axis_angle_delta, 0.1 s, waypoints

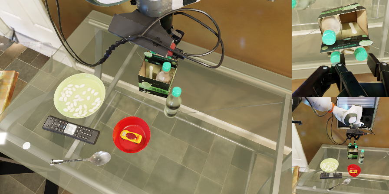R 697 194 208, 8 17 -98, -83 55 3, 43. Camera 639 -186 633, 3 45 -89, 100 -7 0

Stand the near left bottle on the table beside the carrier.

position: 0.0 1.0 -0.3; rotation: 0.17 -0.98 0.07 1.8; gripper: 4.3
